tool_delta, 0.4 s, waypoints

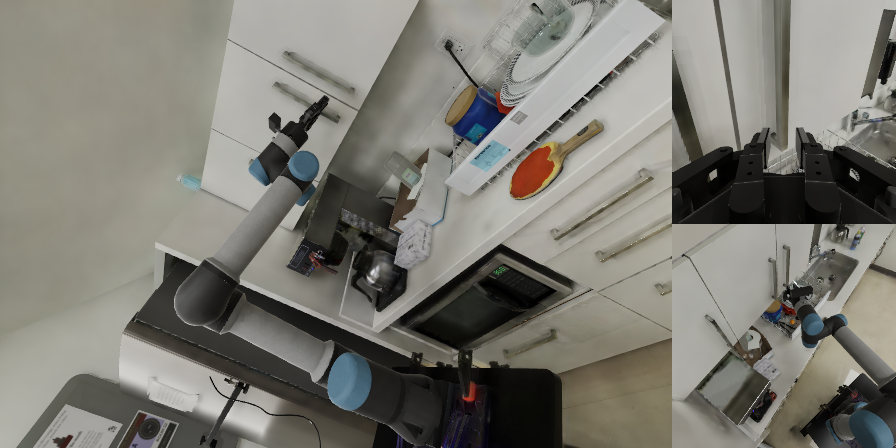R -7 -43 1051, 89 25 38, 39 0 -92, 24. Camera 539, -30 15 94, 46 89 0

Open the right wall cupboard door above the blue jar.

R498500510500499500499
